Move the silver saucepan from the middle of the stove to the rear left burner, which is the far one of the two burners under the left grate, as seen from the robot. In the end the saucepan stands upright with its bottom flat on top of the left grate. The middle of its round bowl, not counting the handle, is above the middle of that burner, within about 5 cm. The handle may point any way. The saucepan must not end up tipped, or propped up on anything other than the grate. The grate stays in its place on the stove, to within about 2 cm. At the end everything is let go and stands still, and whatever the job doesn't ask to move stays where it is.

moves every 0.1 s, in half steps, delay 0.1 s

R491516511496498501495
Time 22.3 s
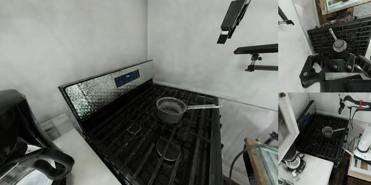C528 R577504346505598520428517433088e639448232

R481534521493496504495
R468558538487494506488
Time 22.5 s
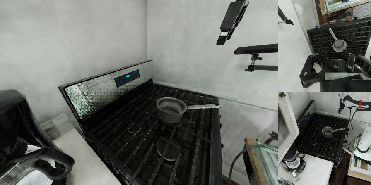C528 R576506347504598518428516432085e638447234

R463568543486494509492
R455580550482492510482
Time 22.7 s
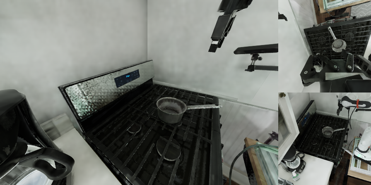C528 R573513351501599514429511430078e635445239

R452588553480490511489
R451596551478490511480
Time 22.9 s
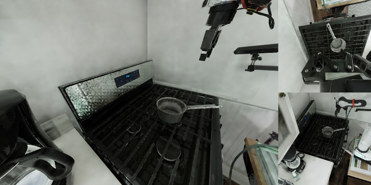C528 R568522356498600507431503427068e629443247

R451596549481490512490
R455598542481490512479
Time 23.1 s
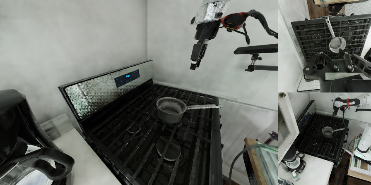C528 R565530360495600501433497426063e624441255

R455600537480490511489
R460594527480492511487
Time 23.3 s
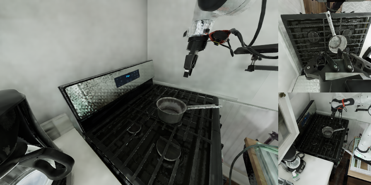C528 R559544365490599491437487423047e614442266

R464586520484492509500
R477568507488494508500
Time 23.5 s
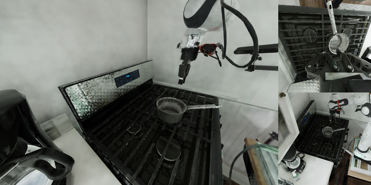C528 R555554367487598484440479423040e606444274

R484560501492496507500
R489540499495498504500
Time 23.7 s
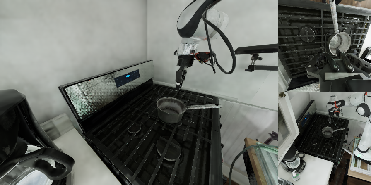C528 R553561367485597480442475423039e601446279

R493526498
R496508499
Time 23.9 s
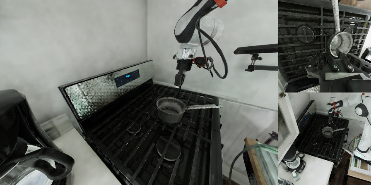C528 R552566367485596478443473423039e599447281

hold
hold
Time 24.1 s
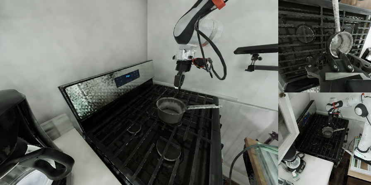C528 R552566367485596478443473423039e598447281

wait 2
R494524496
R491546490
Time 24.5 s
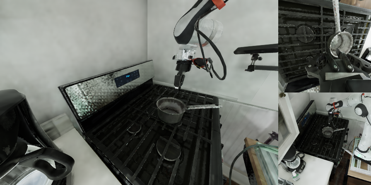C528 R552567367484596478443473423039e598447281

R490564488
R488562489
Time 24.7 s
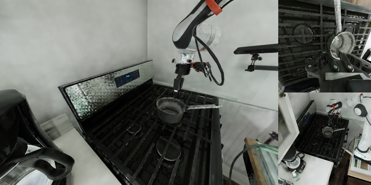C528 R551572365484596478443473423039e597448282

R491542490501500502492
R492532494501500502492
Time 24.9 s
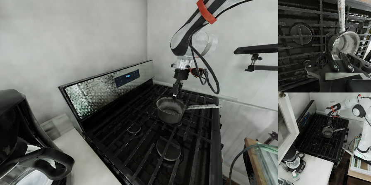C528 R550577365484596478443473423039e595449284

R497514499500500500462
R497508499500500500469
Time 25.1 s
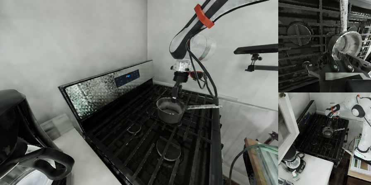C528 R549581364484596478443473423030e593450285

R498504501500500500471
R500502500500500500481
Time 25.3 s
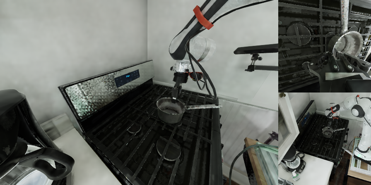C528 R549581364484596478443473423018e593450285

R500502500500500500491
R500502500500500500492
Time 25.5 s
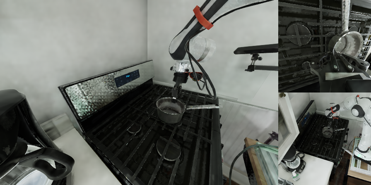C528 R549581364484596478443473423008e593450285

R500494500500500500492
R500484500
